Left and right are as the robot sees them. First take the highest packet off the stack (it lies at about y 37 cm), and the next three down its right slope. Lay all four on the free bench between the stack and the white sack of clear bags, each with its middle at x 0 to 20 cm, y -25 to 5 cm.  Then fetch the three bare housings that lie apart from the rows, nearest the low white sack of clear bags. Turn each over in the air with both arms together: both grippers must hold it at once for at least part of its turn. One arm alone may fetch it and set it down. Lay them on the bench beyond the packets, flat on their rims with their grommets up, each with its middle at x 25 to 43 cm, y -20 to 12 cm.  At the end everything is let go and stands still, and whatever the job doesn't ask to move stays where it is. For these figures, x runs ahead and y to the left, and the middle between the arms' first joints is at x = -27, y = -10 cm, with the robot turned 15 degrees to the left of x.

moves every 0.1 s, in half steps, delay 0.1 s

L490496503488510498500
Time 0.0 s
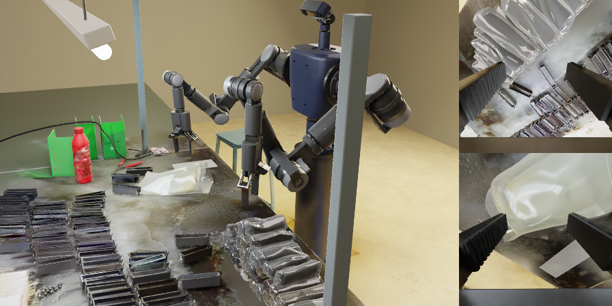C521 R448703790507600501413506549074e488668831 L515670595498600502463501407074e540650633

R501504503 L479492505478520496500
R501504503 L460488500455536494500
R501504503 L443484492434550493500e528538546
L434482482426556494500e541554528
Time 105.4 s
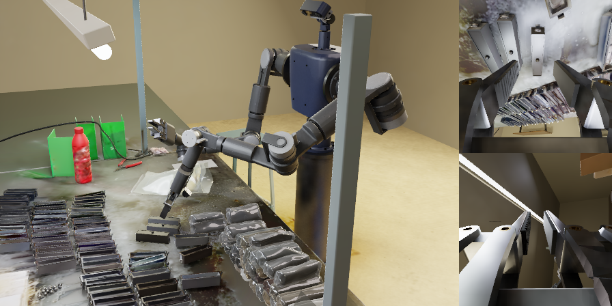C521 R420651738473450418504585447018e523690802 L440715666458590508483500401047e542643612

hold
hold
hold
hold
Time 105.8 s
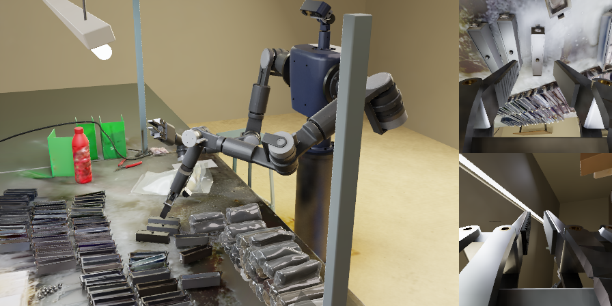C521 R420651738473450418504585447018e523690802 L440715666458590508483500401047e542643612

done
